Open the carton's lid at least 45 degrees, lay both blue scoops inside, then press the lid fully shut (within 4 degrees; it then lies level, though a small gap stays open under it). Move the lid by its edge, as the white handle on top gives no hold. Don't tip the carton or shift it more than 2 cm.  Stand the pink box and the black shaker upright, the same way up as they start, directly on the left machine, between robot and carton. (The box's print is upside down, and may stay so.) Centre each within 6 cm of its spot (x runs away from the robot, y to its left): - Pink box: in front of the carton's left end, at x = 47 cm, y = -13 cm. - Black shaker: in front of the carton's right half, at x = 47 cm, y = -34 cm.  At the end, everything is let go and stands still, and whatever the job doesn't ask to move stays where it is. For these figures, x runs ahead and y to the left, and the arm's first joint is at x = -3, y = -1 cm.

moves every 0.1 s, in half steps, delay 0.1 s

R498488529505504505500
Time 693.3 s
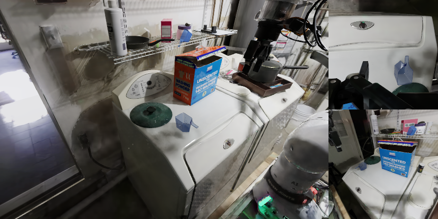C536 R582561393484598487423479439084e640513294

R496478556510508508500
R495474561510510510500
R496468575511512512500
R494464585513514513500
R493460596514516515500
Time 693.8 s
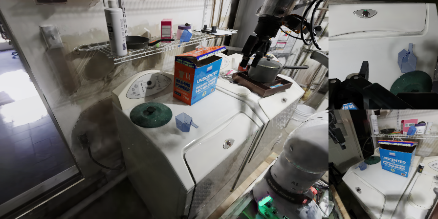C536 R581558401479598493422479441084e639511296

R494466575511512512500
R493466577509512512500
R492464584511514514500
R490458594514516515500
R492466575511512514500
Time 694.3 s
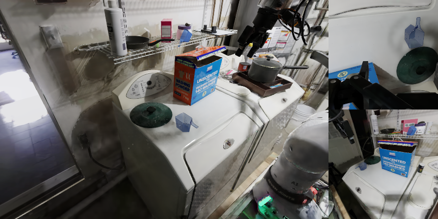C536 R581553415472596504419478445084e637509301

R493466577511512514500
R492462584511514514500
R492458594514514515500
R494466577511512514500
R491466580511512514500
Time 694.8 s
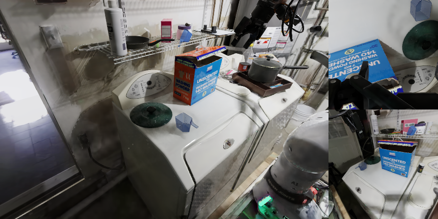C536 R580547429465593514417476450084e635506306

R490464584511512514500
R488460593514514515500
R490468576511510512500
R485470581511510512500
R482470586511510514500
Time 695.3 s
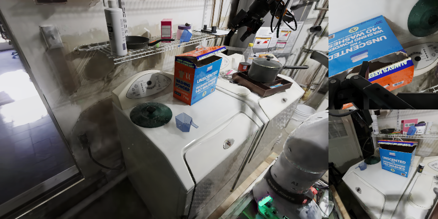C536 R579541443460589524415474455084e632503311

R478466597514512515500
R483474580511508512500
R481478582511508512500
R479478589511508512500
R474476598513510513500
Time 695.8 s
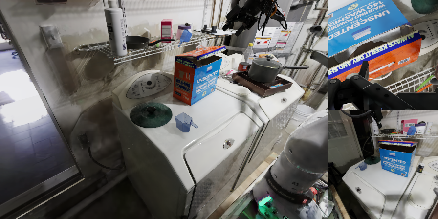C536 R576538457456583533414471459084e629501319

R479480582510506510500
R476484585510506508500
R473486590512506508500
R469486599512506510500
R473490582512504508500
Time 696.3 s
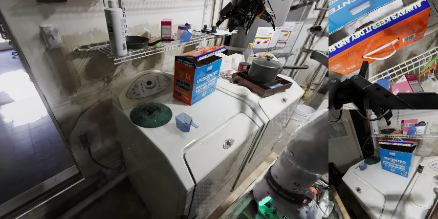C536 R572535471453578541413467462084e624499327

R471494584510504506500
R468494587510506506500
R462494596512506508500
R469494581510504506500
R467500583509504504500
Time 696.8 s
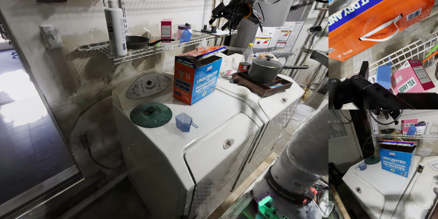C536 R566535485451574546413465465084e617499337

R464500588509504504500
R460500597511504506500
R467500581511504504500
R466502585511504502494
R462502588511504504494
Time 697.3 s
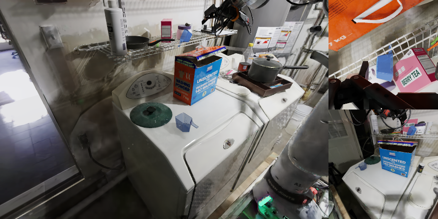C536 R560537498450570551413463466084e608500347

R458500595511504506495
R469498581509504504500
R468500585511504502500
R468500587511504502500
R468498589511504504500
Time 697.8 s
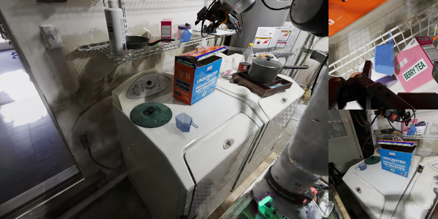C536 R552539511449567555414461468078e600504357

R471500584509504502500
R481498564508504500500
R483496555508502500500
R484494547507502503500
R485492544507502505500
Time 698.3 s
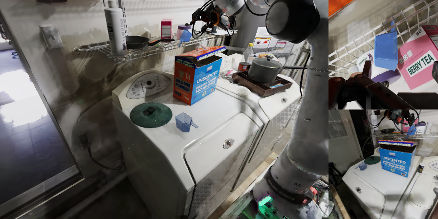C536 R548540521450564558413461469078e593509366

R486492540507502503500
R487494536507502503500
R489494533505502503500
R488494531505502503500
R488494531505502503500
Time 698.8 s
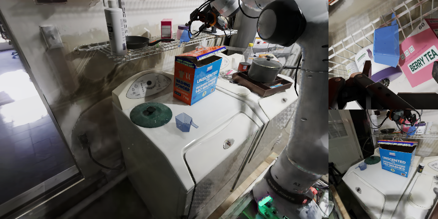C536 R546541526450563560413461469078e591512370

R490494527505502503500
R493492522
R493492516
R497492513
R496490511
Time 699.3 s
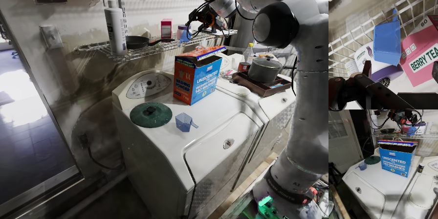C536 R545541529451562561413462469078e589513372

R498492509
R497494507
R499496504
hold
hold
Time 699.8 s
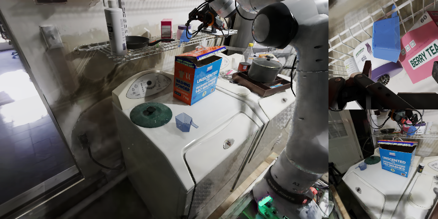C536 R545540530450561562413461469078e590514373

hold
hold
R507520505497500503500
R515540511495502503500
R509552521
R499554525
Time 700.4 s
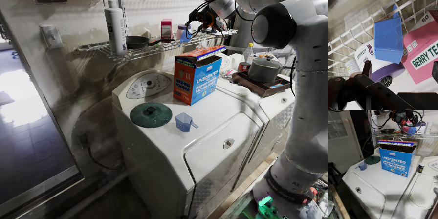C536 R545542531450561561414459471078e589515374

R491540523
R484528522
R484518520
R485512518
R489508515
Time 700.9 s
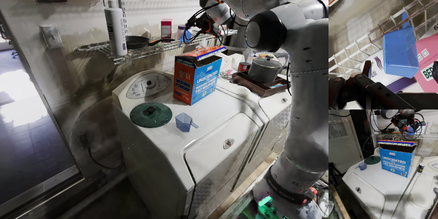C536 R544550535450562561414457472078e588518378

R491506514
R491508514
R491508514
R490510512
R492506510
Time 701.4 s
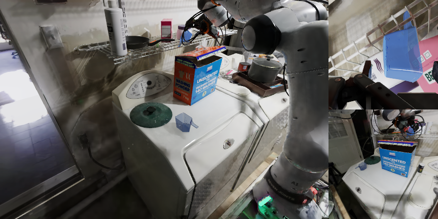C536 R542552537450562561414458472078e587520381

R495502505
R497498503
R498496500
R498496500502498500460
R498498498502498500460
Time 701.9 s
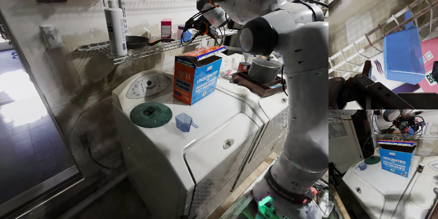C536 R542553538450562561414458472077e586522382

R500500498500498500460
R500500498502498498460
R500500498500498498460
R500500498500498498460
R500500498500500500460
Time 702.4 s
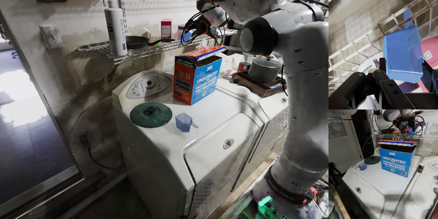C536 R541552538450561561414458471043e586522382

R500502498500500500460
R500502498500500500460
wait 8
R509480502
R517460504
R530430506
R540410505
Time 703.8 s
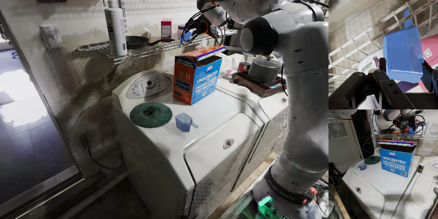C536 R542550539450561562414459471043e587521382

R555402471492494493490
R567402440489492486490
R568420419488490482490
R566434408486488483490
R563454404486488483490
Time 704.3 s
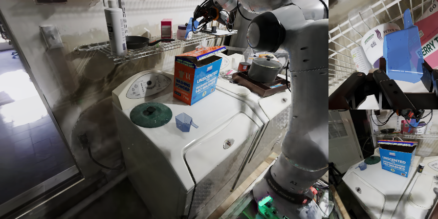C536 R551534534450564559413463466043e592518380

R548478422487492487490
R550494421486490483490
R555504414485488481490
R563506406485486477490
R552502421488488482490
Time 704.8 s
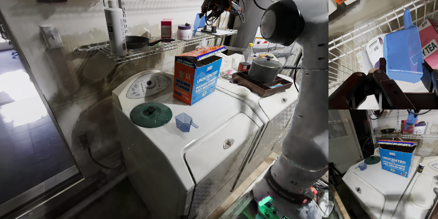C536 R560528522453572551413469462043e596512372

R555502416488486482490
R558504411487486478490
R565508404487484476490
R554506419488488482490
R555506416488488482490
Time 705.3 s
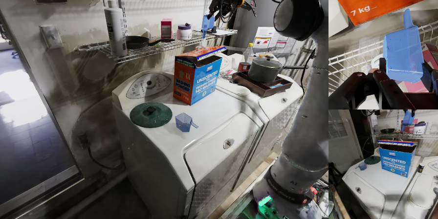C536 R569528510457579543413478456043e600507366

R561508413487486478490
R567508405487484476490
R557504422488488482490
R558510420488488482490
R561518417487488478490
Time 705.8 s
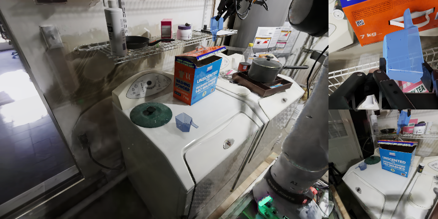C536 R577528498463586535416485448043e604504359

R568526409486486474490
R555520426487488480490
R548536432490488482490
R548556438490490482490
R548576438487488480490
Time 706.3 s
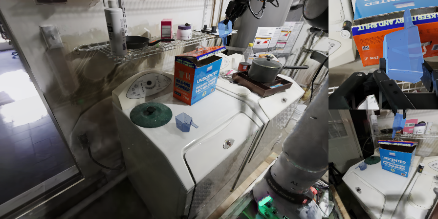C536 R586532487471592527419492441043e608502353

R538560449491492486490
R528566461493494487490
R521572473495496489490
R518586480497496488490
R515570484498498490490
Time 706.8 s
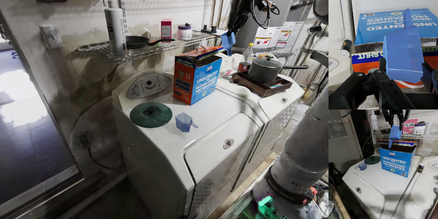C536 R590545481478596519423495436043e609501350

R515572484498498492490
R515570486500496492490
R517570486500496492490
R517566486500498492490
R515542486501500494490
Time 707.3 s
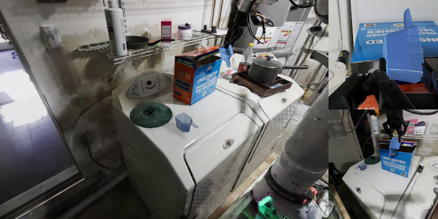C536 R590560480481597516426497433043e609501349

R516532488501500494490
R514524491501500494490
R517522492501502494490
R515520493501502494490
R515518495501502494490
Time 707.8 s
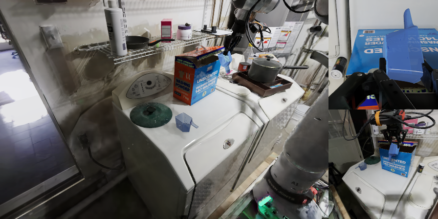C536 R590568479483597515427497432043e609501349

R516516497503502493490
R516516499503502493490
R516516499503502495490
R516514499
R516508499
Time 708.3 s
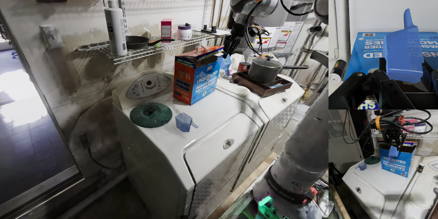C536 R590572479484598514427498431043e609501349

R516502499
R516498499
R516496499
R514494497
R511494495
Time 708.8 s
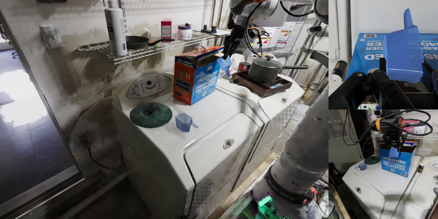C536 R591573479485598515428499431043e609501349

R507496496
R505498497
hold
hold
hold
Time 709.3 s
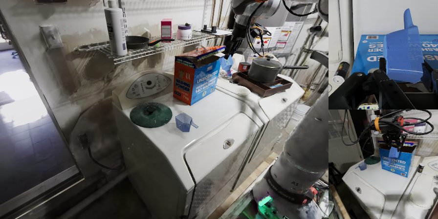C536 R592572478485598516427500432043e610500348

hold
hold
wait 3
R488500521
R478502540
R468498558
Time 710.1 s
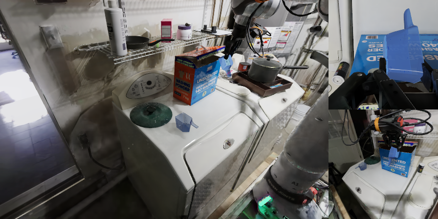C536 R592572478485598516427500432043e609500349

R461494572498500498490
R462472570
R467452556
R468430548
R465414545
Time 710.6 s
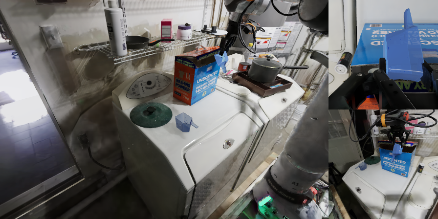C536 R587568487487598517427502432043e605503356

R458406550
R452404560
R444414572499500504490
R438424579499500504490
R431446587502500508490
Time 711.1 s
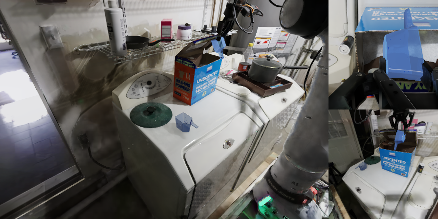C536 R580550493485597518426501433043e600507364

R428464592504498507490
R438484579504498507490
R437500577504496507490
R433510578504496509490
R442512564502496510490
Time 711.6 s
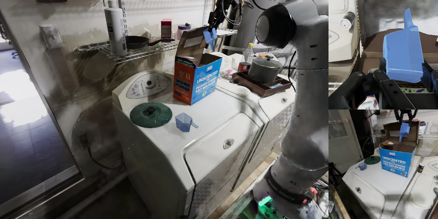C536 R569542506482595523426502433043e595516378

R442520564502496510490
R440526564504496509490
R454524549502496508490
R469522534499496506490
R493532508495496503490
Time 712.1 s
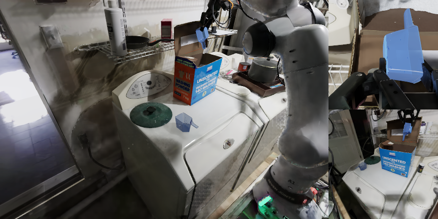C536 R561543516479594528425503433043e593525388

R509542486490496500490
R520550471487496499490
R525554464487496497490
R522550460489494496490
R518542459489492498490
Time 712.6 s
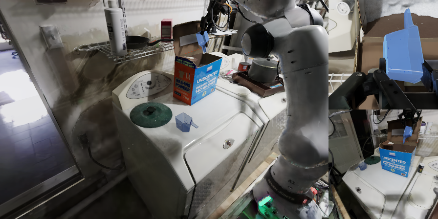C536 R563549516481595525424502435043e593526388

R514538462492492500490
R513534466492492500490
R512532469492492500490
R508530472494492499490
R508528474494494499490
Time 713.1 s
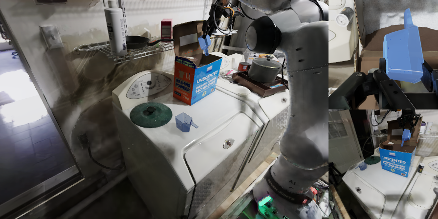C536 R566553513483596522425501434043e592521383

R507528476494494499490
R505524478494494499490
R502520483496492501490
R501516485496492501490
R499512488498492500490
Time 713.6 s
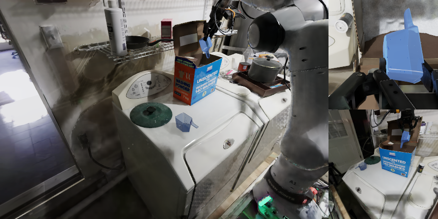C536 R567556511483597520424501434043e592519382

R499512488498494500490
R497512488498494500490
R498510490
R501506494
hold
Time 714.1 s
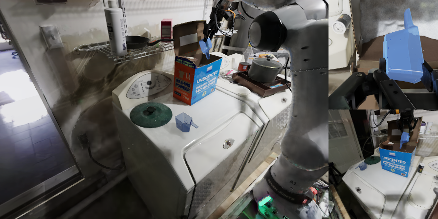C536 R567557509483597519426500433043e593518381

hold
hold
hold
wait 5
R498530502
R498560502
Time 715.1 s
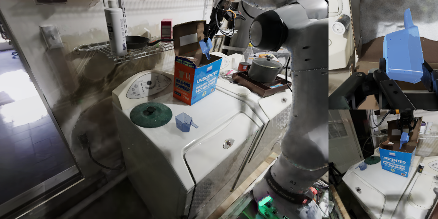C536 R567557509483597519426500432043e593518380

R498586500
R499600494
R500584490496498499490
R501582485
R501580487
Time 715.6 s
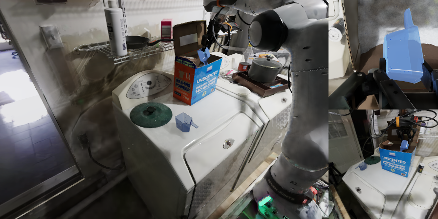C536 R567573511483597518426500433043e591518379

R504568489
R504572489
R502568489
R502564489
R500542492
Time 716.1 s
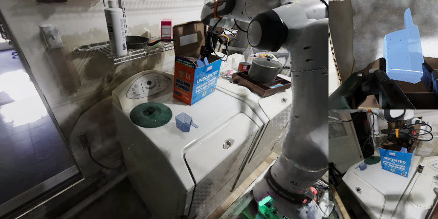C536 R567587510484597518427500432043e590518379

R501534494
R499528496
R500526498
R500526498
R500518498
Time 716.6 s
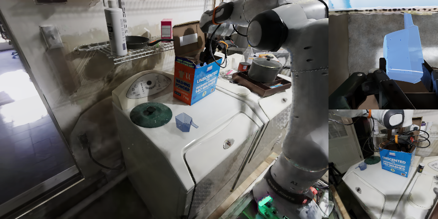C536 R567595509485597517427501432043e590518379

R498514500
R498514500
R498518500
R498522500
R500526500
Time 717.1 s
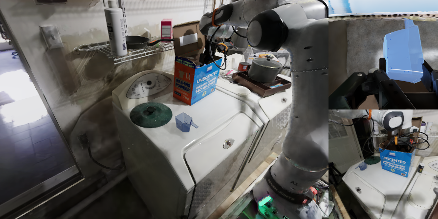C536 R567597509485597518427501432043e590518379

R500526498
R502524498
R503524495
R503524495
R503522495496500501520
